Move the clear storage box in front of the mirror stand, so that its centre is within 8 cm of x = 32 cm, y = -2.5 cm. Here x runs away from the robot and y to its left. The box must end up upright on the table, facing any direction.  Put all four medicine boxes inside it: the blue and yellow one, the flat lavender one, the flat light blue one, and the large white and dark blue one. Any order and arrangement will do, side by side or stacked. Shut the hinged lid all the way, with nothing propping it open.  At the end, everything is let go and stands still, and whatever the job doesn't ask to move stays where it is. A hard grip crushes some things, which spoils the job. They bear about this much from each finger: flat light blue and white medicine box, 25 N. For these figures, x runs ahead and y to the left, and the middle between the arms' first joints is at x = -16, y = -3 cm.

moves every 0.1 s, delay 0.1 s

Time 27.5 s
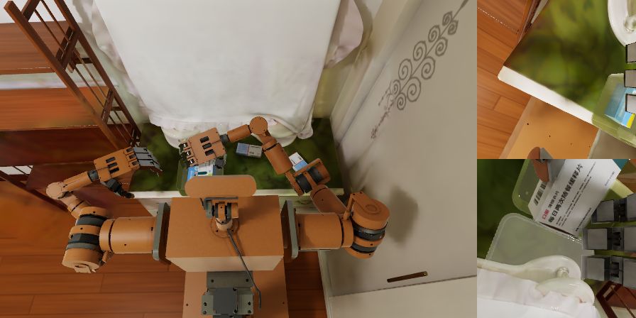C561 R457775396521591537584502446049e554754355 L376782368491597479524523594115e362783307

hold
hold
hold
R501502493500498494500
R503505486500496488500
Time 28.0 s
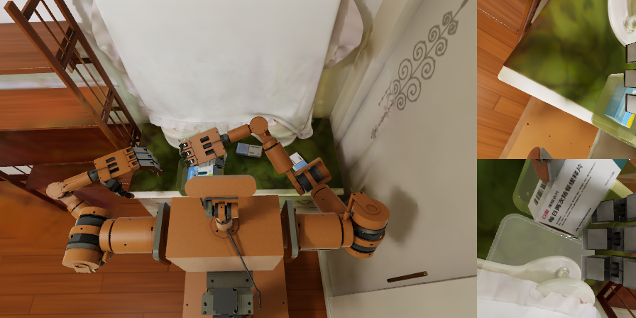C561 R458776396524590537584499446049e554754356 L376782368491597479524523594115e362783307

R502514492500497493500
R500523499
R501527500
R501527499
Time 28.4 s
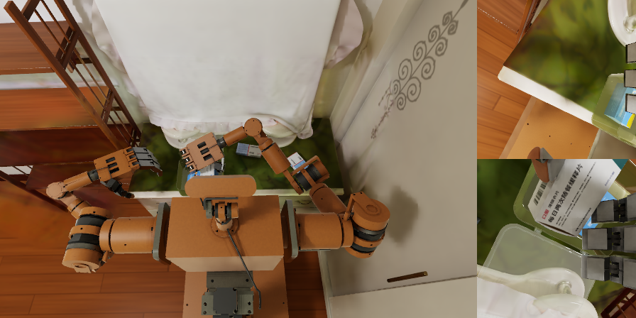C561 R458784393529588537586494449049e553754355 L376782368491597479524523594115e362783307

R500523499
R500518499
R500514500
R500512500
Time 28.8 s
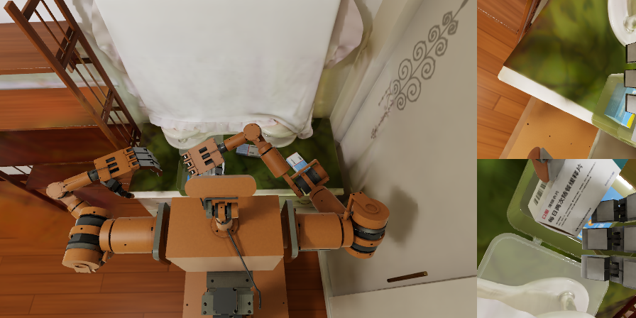C561 R458792393529588537586494449049e554756353 L376782368491597479524523594115e362783307

R500511500e506502502
R500511500e506502502
R501507500
hold
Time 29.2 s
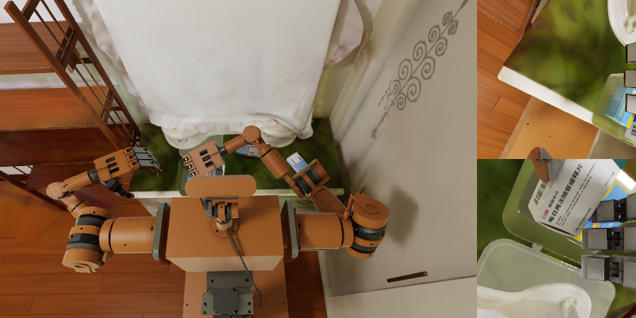C561 R458796393529588537585493449049e555757353 L376782368491597479524523594115e362783307

hold
hold
hold
R500499500500500500511
R500498500500500500511
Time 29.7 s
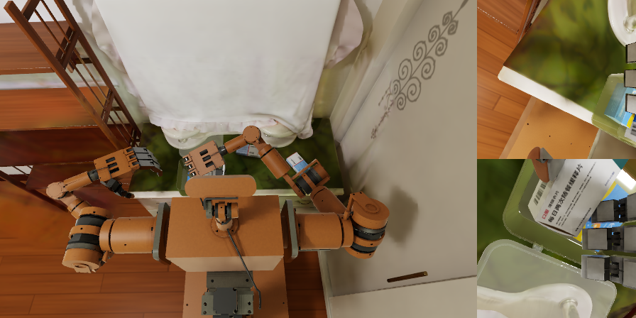C561 R458796393529588537585493449058e555757353 L376782368491597479524523594115e362783307

R501499500500500500511
R502499500500500500512
R501497500500500500510
R501496500500500500510
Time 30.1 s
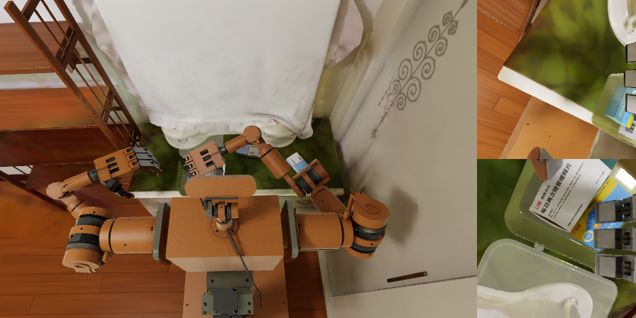C561 R458796393529588537585493448076e555757354 L376782368491597479524523594115e362783307

R501489500
R500482500
R499471500
R500463500
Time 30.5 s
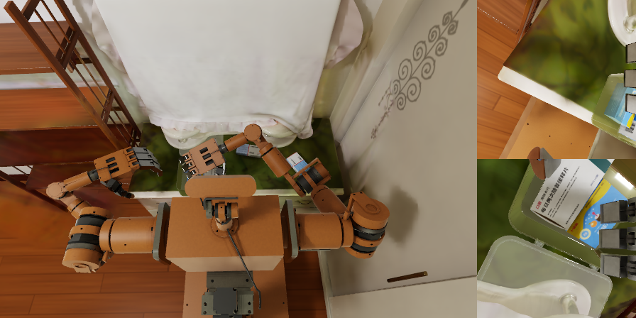C561 R459789393530588536585492448077e557757354 L376782368491597479524523594115e362783307

R502474509502508508500
R503488516504516515500
R508498520504520517500
R511502521504520516500e528537466
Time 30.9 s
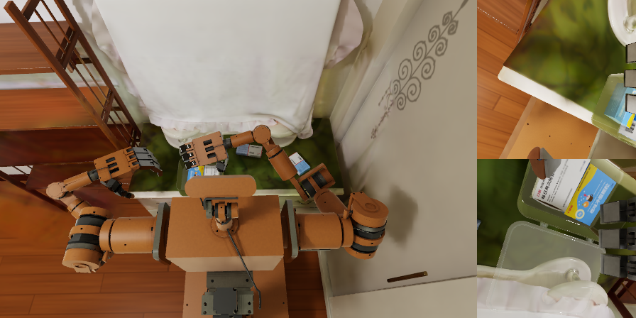C561 R460781398520591535574510433077e562764348 L376782368491597479524523594115e362783307

R513504521503521515500e525533462
R516505522504522515500
R519507519504522514500
R521507517503523513500
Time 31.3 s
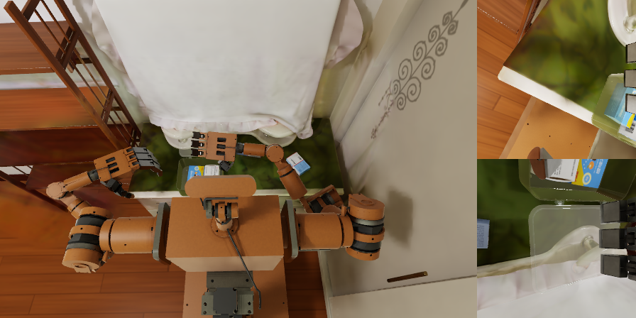C561 R466782408511592537545528415077e570777330 L376782368491597479524523594115e362783307

R524506515503524512500
R527507513503524510500
R530508509502525509505
R533508506501525508505
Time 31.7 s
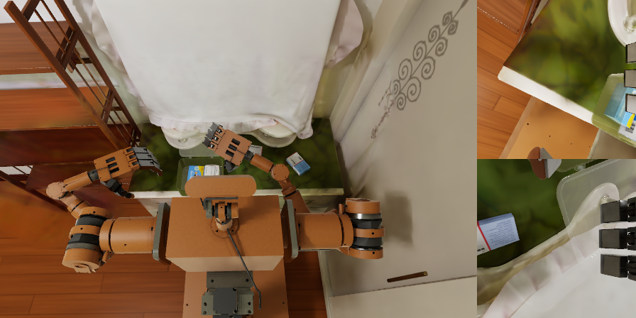C561 R478785415512592538506537407081e570783308 L376782368491597479524523594115e362783307

R536506503500525507500
R539505501499526507500
R542504498498525506500
R543504495497524505500
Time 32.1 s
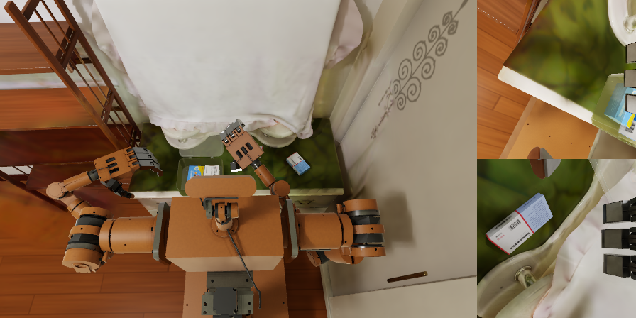C561 R495786416517593532468536413081e569784291 L376782368491597479524523594115e362783307

R547503493498525504505
R550504492498526505505e505499482
R554504492498527504500
R558505490497527503500
